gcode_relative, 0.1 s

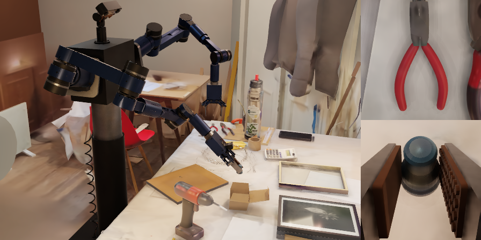R 622 -107 62, 68 9 -73, 15 -99 2, 22. L 353 463 71, 0 0 -100, 97 26 0, 74. Camera 935 -1677 852, -32 88 -34, 94 34 0

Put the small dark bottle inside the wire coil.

T1 G91 G1 X-26.8 Y49.6 Z-0.7 A0.4 B-0.1 C8.9 S0.0
T2 G91 G1 X0.0 Y0.0 Z0.0 A0.0 B0.0 C0.0 S75.3
